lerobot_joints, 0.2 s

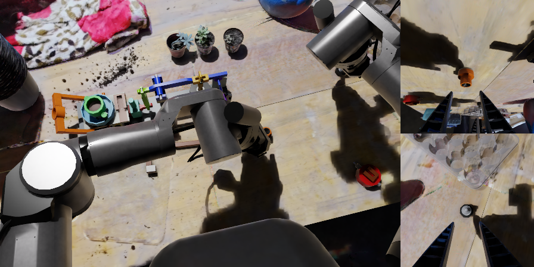R joints -63 -65 52 -74 -50 86 0, 494 -460 81, 21 -46 -87, -90 -43 1, 41. L joints -90 18 -78 -81 76 50 -102, 368 -210 65, 13 -48 -86, 97 26 0, 43. Camera 144 -7 841, 30 -6 -95, -21 -98 0
{"right_j1.pos": -63.2, "right_j2.pos": -65.2, "right_j3.pos": 52.3, "right_j4.pos": -74.0, "right_j5.pos": -50.0, "right_j6.pos": 85.8, "right_j7.pos": -0.1, "right_grip.pos": 41, "left_j1.pos": -90.4, "left_j2.pos": 17.8, "left_j3.pos": -78.0, "left_j4.pos": -81.4, "left_j5.pos": 75.8, "left_j6.pos": 50.1, "left_j7.pos": -101.6, "left_grip.pos": 43}

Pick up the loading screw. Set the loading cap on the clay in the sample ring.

{"right_j1.pos": -63.9, "right_j2.pos": -64.4, "right_j3.pos": 52.4, "right_j4.pos": -71.8, "right_j5.pos": -50.0, "right_j6.pos": 85.8, "right_j7.pos": -0.5, "right_grip.pos": 41, "left_j1.pos": -90.3, "left_j2.pos": 17.8, "left_j3.pos": -78.0, "left_j4.pos": -81.3, "left_j5.pos": 75.7, "left_j6.pos": 50.1, "left_j7.pos": -101.5, "left_grip.pos": 42}
